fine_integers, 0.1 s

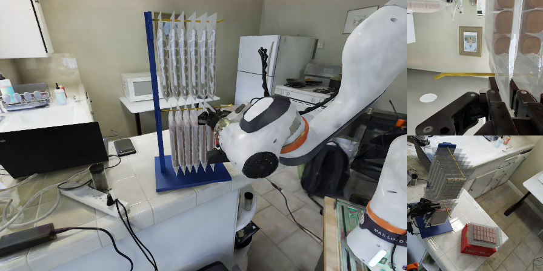R 566 82 256, 70 -71 0, 71 70 1, 15. Camera 264 652 466, 46 -78 -42, -86 -51 0
56624,8206,25644,6276,14771,-6149,1515

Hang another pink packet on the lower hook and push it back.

56650,8335,25392,6193,14832,-6170,1635
